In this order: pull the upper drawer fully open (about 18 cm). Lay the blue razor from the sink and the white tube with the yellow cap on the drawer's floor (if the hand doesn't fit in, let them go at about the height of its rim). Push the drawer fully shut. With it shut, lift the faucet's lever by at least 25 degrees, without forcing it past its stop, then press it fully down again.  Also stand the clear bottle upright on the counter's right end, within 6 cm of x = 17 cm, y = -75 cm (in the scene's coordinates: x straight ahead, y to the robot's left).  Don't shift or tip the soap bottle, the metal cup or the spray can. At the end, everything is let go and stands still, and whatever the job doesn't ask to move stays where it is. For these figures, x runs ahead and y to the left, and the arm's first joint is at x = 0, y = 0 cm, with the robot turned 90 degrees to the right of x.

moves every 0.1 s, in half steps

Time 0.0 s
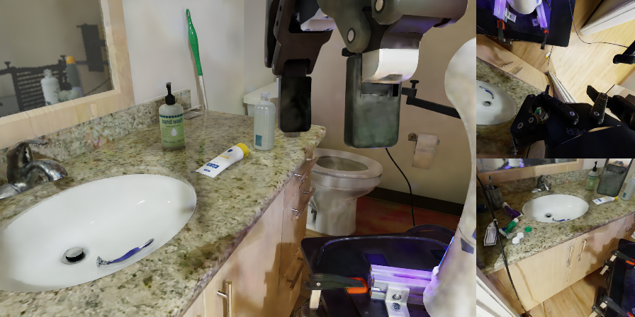C523 R513522290502597476517476404088e626451346

R501502524500504500500
R502504551502508500500
R507508593504514500500
R509510612504518500500
R509514628504520500500
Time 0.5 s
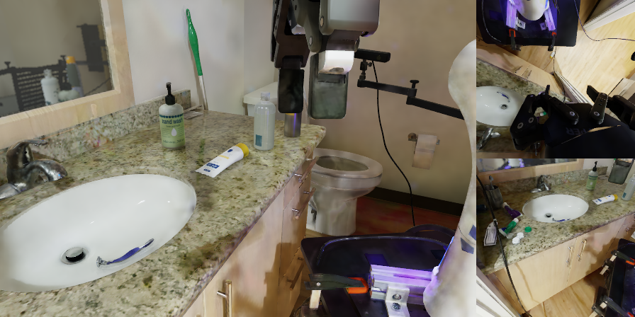C523 R513524310499598478505478403088e632454344

R509514630506520501500
R508514632506520499495
R510512632506522499495
R508514632504522498494
R508514632504520498500
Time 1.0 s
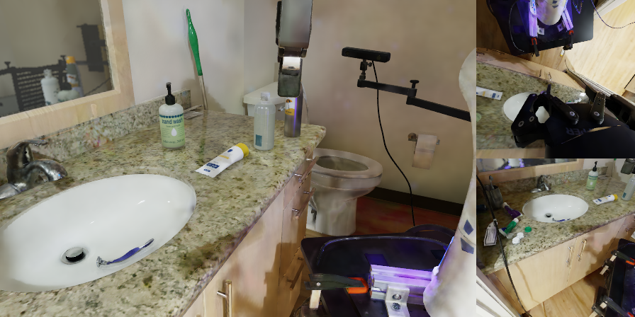C523 R515527341496598483487483402083e638457339

R508514632504520498500
R504512633506520499500
R504512631506520499500
R506512632504520498500
R506514634504520497495
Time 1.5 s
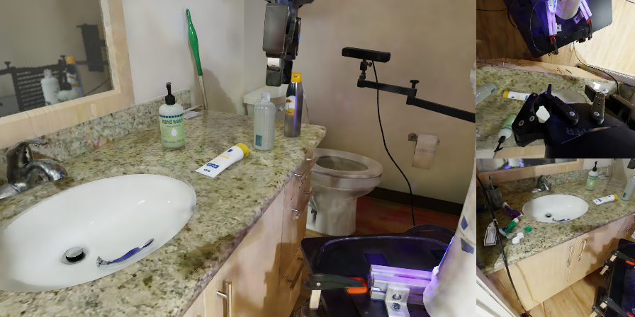C523 R517531374494599488468487406081e631453335

R506512634504520497495
R504512631504522497495
R504512631504522497500
R506512634504520497500
R504512633504520497500
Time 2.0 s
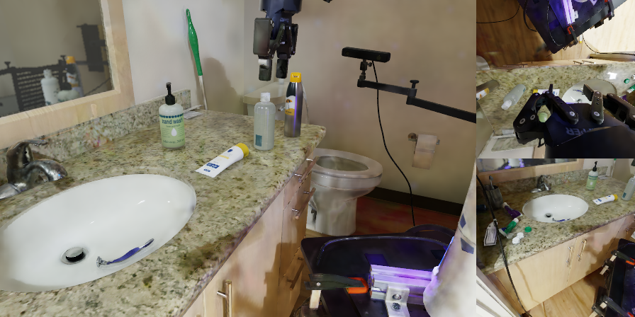C523 R519535412495600493447492415075e612445341

R506512634504520497500
R504512631504520497500
R502512631502522496495
R504512631502522496495
R504512633502520496495
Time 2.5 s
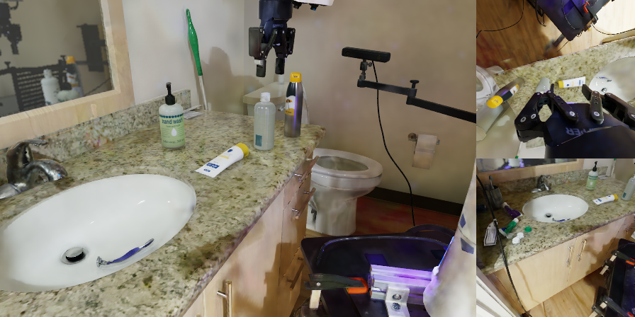C523 R521538443498600497432497426069e590442349

R504510631502520498500
R503510623502518498500
R504508615500518496500
R500504581500512498500
R501502559500508498500
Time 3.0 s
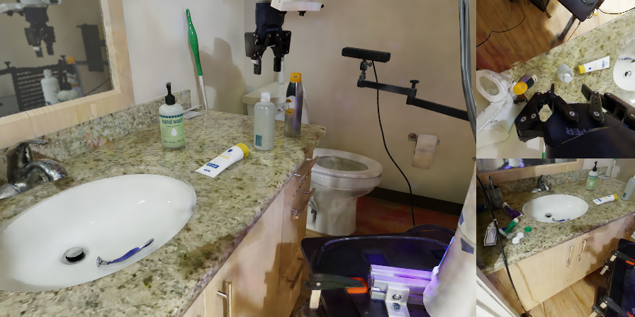C523 R523541474501600500421501439068e561450362

R499498522
R499498506
hold
hold
hold
hold
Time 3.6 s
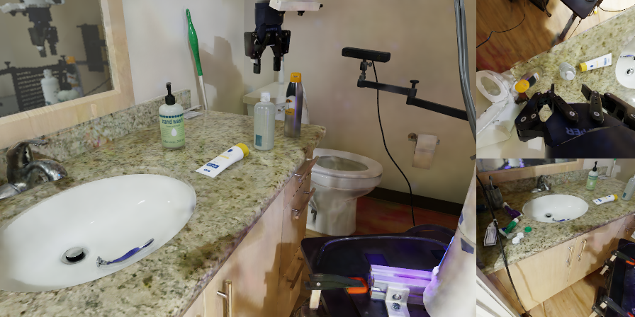C523 R522541476501600500420501440068e560451364

R497522488500500502488
R495544477500500502488
R493564475500500500484
R492564481500500500492
R495554491500500500491
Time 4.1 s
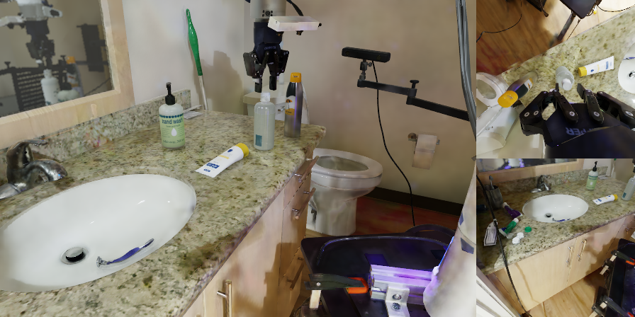C523 R521552471501600499420500440049e559451363

R498546500
R500524502502500500460
R500510502502500500460
R500498500500498500460
R500498500500498500466
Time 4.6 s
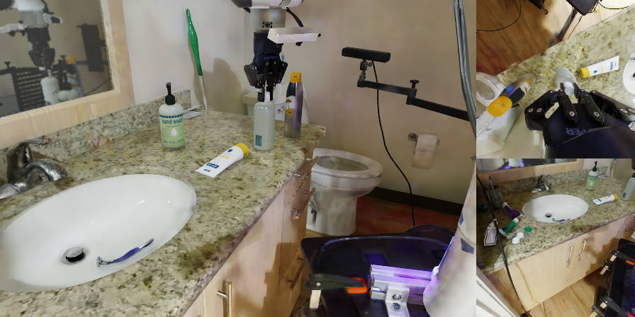C523 R521558471500600500420500440026e557452364

R500500500500500500474
R500500502500500500474
R500500502500500500475
R500476504500506500490
R499452508500514500490
R501428528500522500490
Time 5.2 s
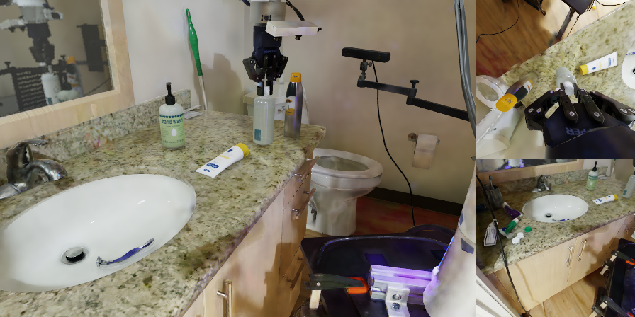C523 R521552472500600500416500446026e558453365

R502424547498526500490
R504434583498534498490
R502440605498538498490
R506462616500540500490
R513480610498542502490
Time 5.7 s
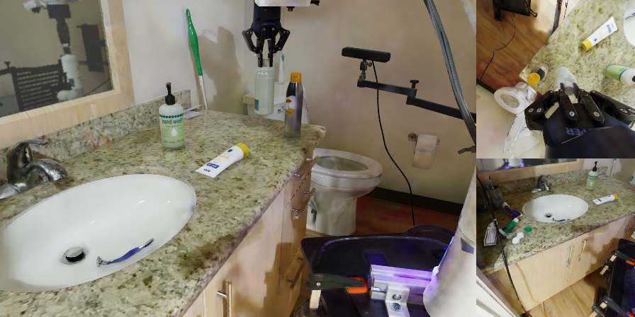C523 R523538495500600500403500477026e552464378

R523516608498542500490
R526540604498540500490
R520558583500530500490
R519558563500524500490
R510546533500516500490
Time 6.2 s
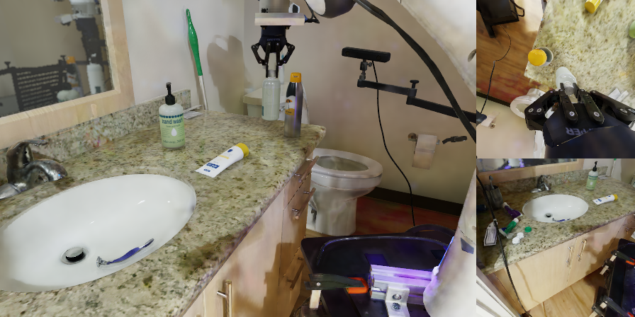C523 R530551516501600499400501506026e553484398

R502542518500508500490
R499532506
R498526504
R498514502
hold
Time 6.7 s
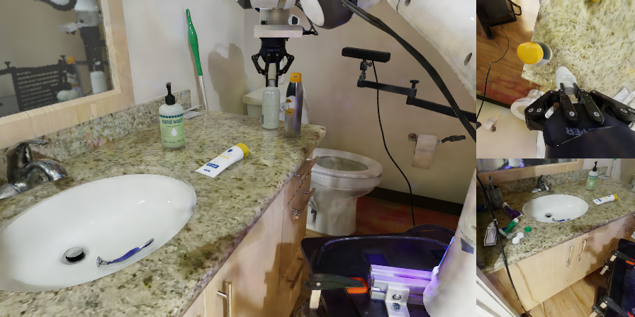C523 R531558518501600499400501509026e553488400

hold
hold
R498502500500500500526
R498500500500500500526
R500500500500500500526
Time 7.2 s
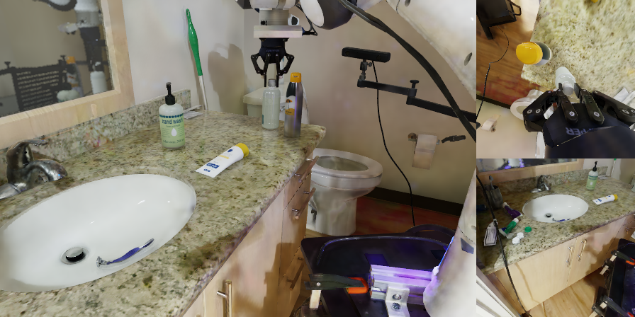C523 R530558518500600499400500509038e553488400

R502498500500500500518
R502472500501502506509
R502448498501504510500
R519434492500504514500
R532440486500504516500
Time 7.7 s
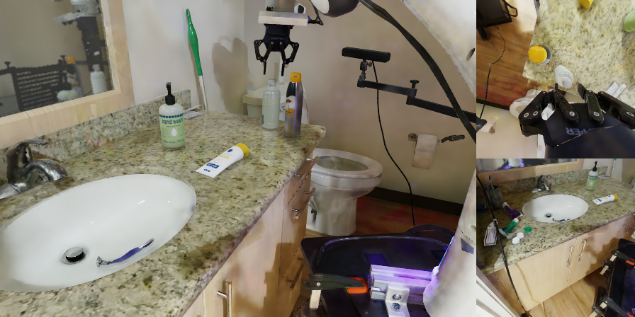C523 R532549518495600500401495511052e555484399

R565460478502506520500
R590468471503508523500
R618484456505508529500
R623490448506510533500
R620514438508512537494
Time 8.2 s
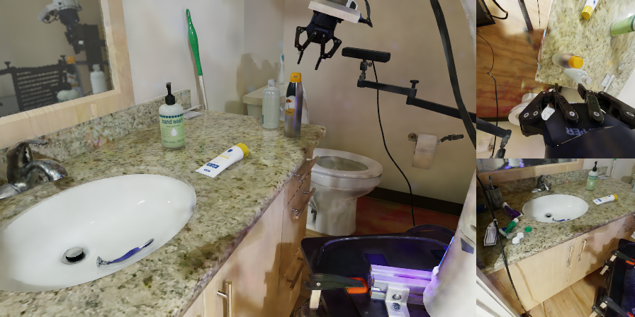C523 R556542510472596505406472519052e566464388

R611530435509512539494
R583562431511514542493
R563580431513514544500
R530604433515514542495
R512616437515514540500
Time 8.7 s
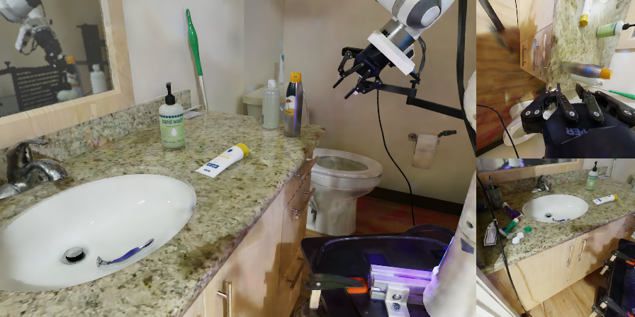C523 R578561491438576521429435526041e580455380

R487624442516512536500
R476624449516510532500
R463622455515510530500
R457622459513510528500
R454616462513508524495
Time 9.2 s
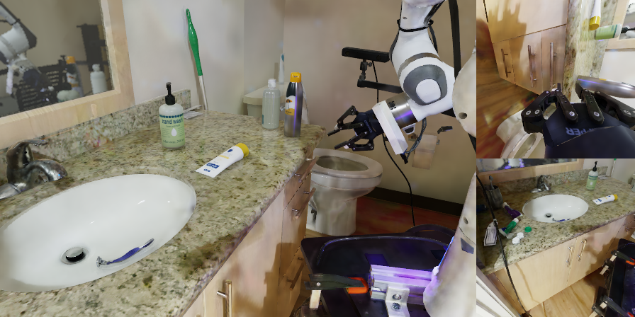C523 R571594477423553535452415523039e581464392

R456606466514508522495
R464574478510506517495
R476550485507504513500
R488516499503500506500
R494500503
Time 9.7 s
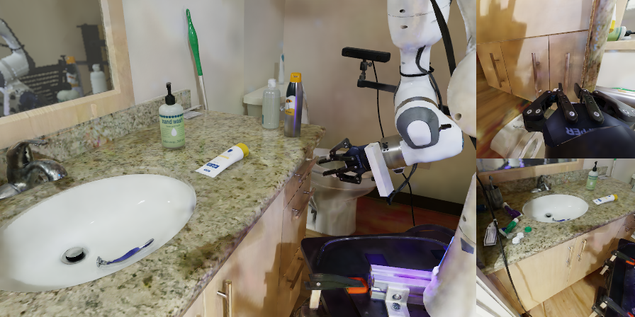C523 R565609472419542541462409520034e581476402

R496494503
R496496500
R496498498
hold
hold
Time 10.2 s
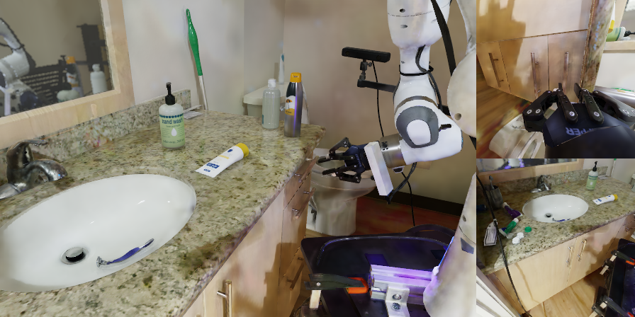C523 R564609472419542541462409519034e582476402

hold
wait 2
R487508507
R472514513
R461524522
R459528523
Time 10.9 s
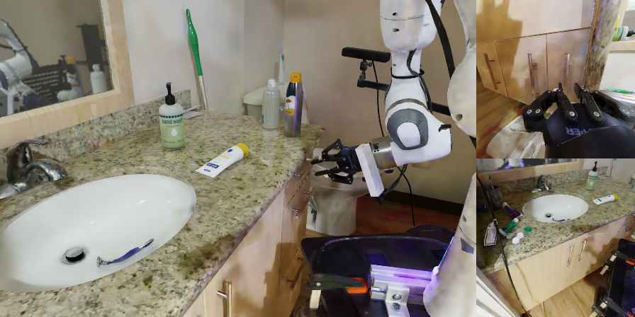C523 R558611475419542540463409519034e580477403

R467522520
R474518515
R489508509500502498466
R495506505500502498466
R500502502500502498469
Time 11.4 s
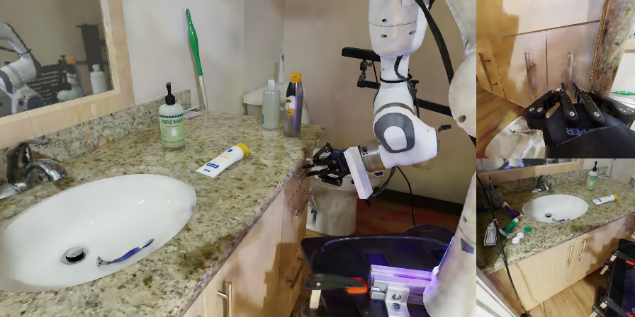C523 R554614477419543541462410520022e577480404

R500500502500500500478
R500500500500500500488
R500500500500500500488
R524498489495500489488
R547496475490500481490
R579496459484500468490
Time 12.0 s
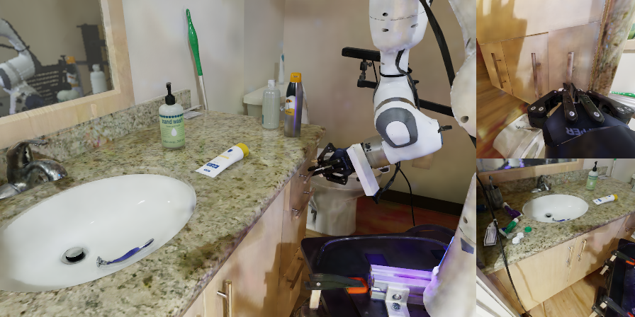C523 R560614474424552539454415524013e576477401

R592496453482500466490
R592496453482500464490
R586498456482500466490
R584498456482500466490
R588498454482500466490
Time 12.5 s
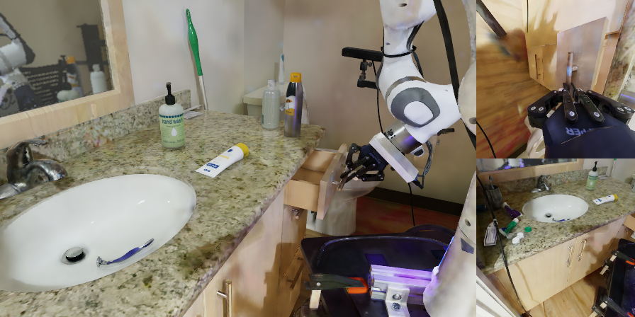C523 R582615463444578528431438536013e574467394

R577498461485500470490
R562498469489500476490
R539498480493500489490
R530500485497500494490
R526500487
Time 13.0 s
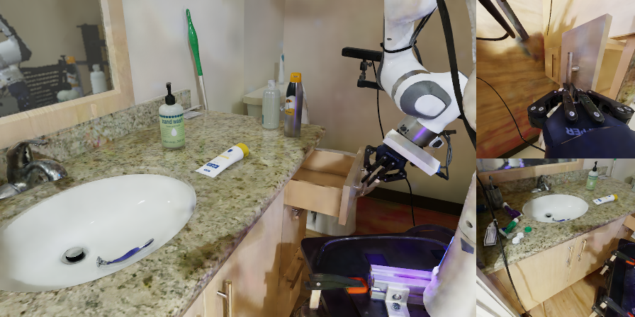C523 R593615457456587522423450540012e573465391

R528500487
R519500490
R511500495
R508500497
R508500497
R508500497
R508500497
R508500497
R508500497
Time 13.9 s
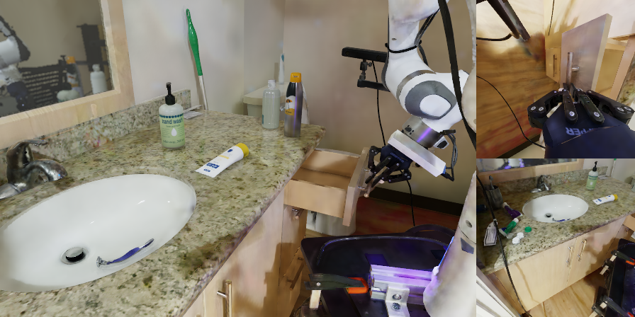C523 R595615456456587522423450540012e574465391

R504500498500500500522
R500500500500500500522
R500498500500500500522
R496498500500498500512
R507480495
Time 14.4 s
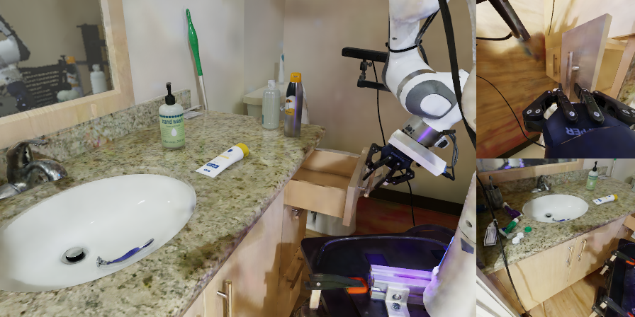C523 R596614456456587522423451540034e575463390

R518460488
R516444482500498500500
R507444479500494500500
R477450475496482498500
R455448472497474496500
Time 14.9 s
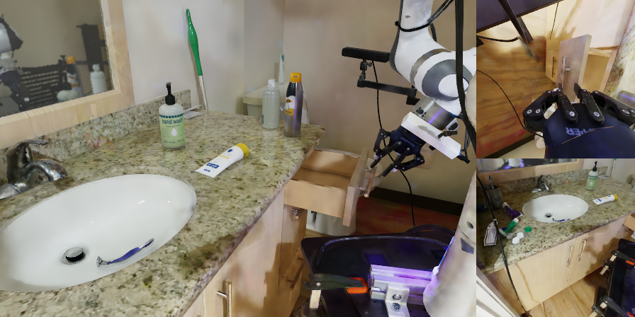C523 R596601451455587518419451532034e579454379

R422438462495464493500
R405430452495456493500
R392428447495450491506
R393430449497448492506
R392440447497448490506
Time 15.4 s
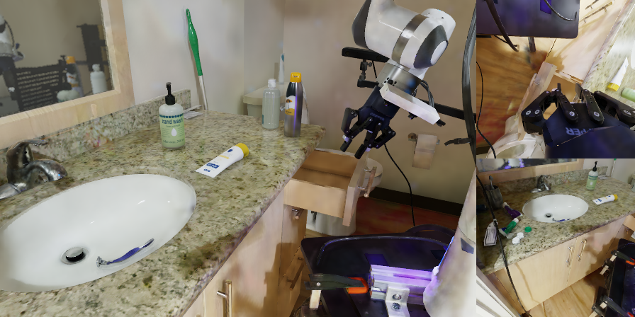C523 R570584439457590496410457495040e587444358

R389444448497446490500
R385454448497446490500
R383458450499446490500
R381466453501446490500
R377468453501446490500
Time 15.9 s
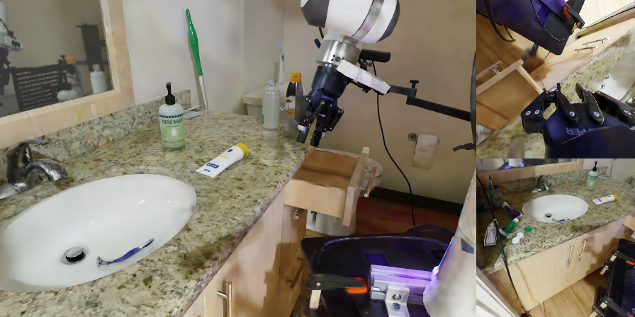C523 R539573426472594478421465450042e589442350

R377480453503444490506
R376486455503444488506
R376498455505444491507
R374500457505444493500
R376510459505446493500
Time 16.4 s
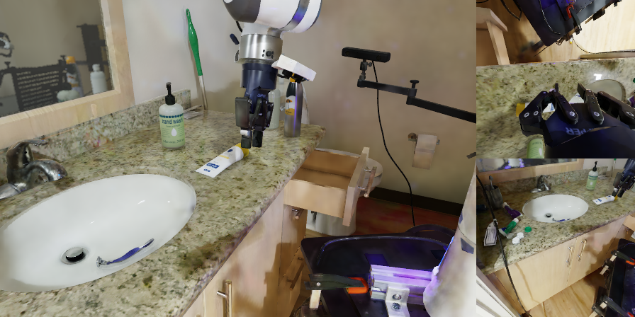C523 R506571413493596474455473415050e574444351

R374514459505446493500
R372524460507446495500
R374528461509448495500
R378534463509450495506
R378538463506450497506
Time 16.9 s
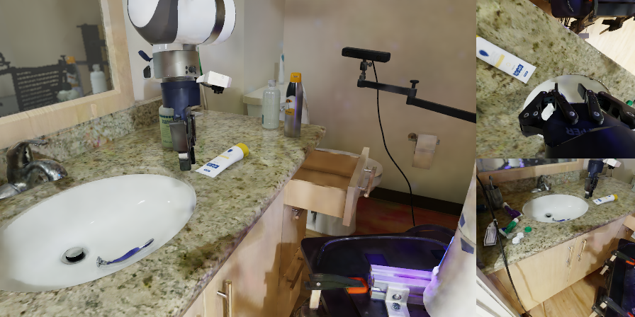C523 R474578402509598482500482402054e551452353

R377544465506450497506
R377546465508450497500
R383546464508452499500
R393548467506454501500
R430560481506458501500
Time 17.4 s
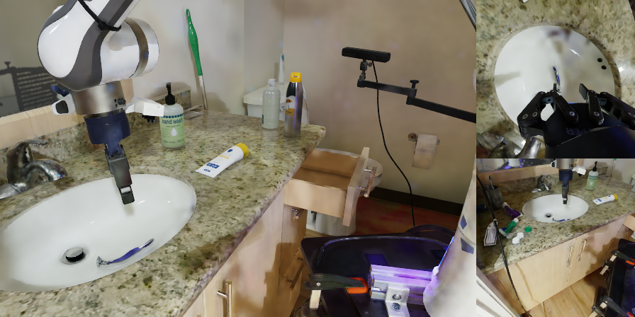C523 R445590393515599494543488411058e531467352

R453572488506460501500
R483570494504468500505
R494556497504478500505
R502524500502490500500
R500506498
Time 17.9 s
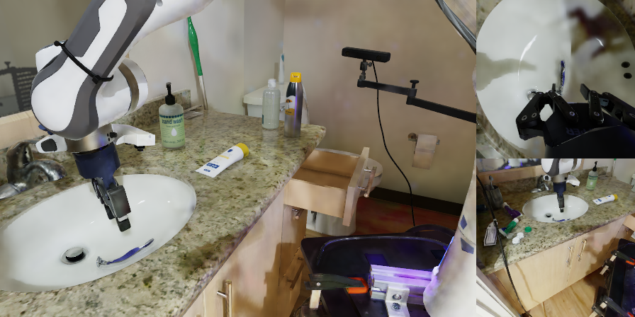C523 R441603392515599501561492421063e524474352

hold
hold
R500502496
hold
hold
